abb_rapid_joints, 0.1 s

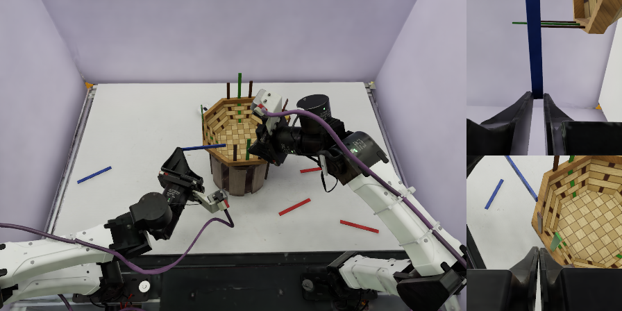R joints 34 69 79 -42 -25 -13, 242 -64 330, 41 79 -46, 88 -47 0, 0. L joints -67 55 30 26 -46 89, 247 105 295, 94 -35 1, 1 -2 -100, 10. Camera -169 -10 927, 55 -1 -84, -1 -100 1
T_ROB_R: MoveAbsJ [33.5,68.7,79.4,-41.7,-25.1,-13.2], vmax, fine, tool0;
T_ROB_R: g_MoveTo 0.0;
T_ROB_L: MoveAbsJ [-66.5,55.1,29.8,25.8,-45.7,89.2], vmax, fine, tool0;
T_ROB_L: g_MoveTo 9.8;

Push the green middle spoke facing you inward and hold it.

T_ROB_L: MoveAbsJ [-66.3,55.3,30.0,24.4,-45.3,88.8], vmax, fine, tool0;
T_ROB_L: g_MoveTo 0.0;
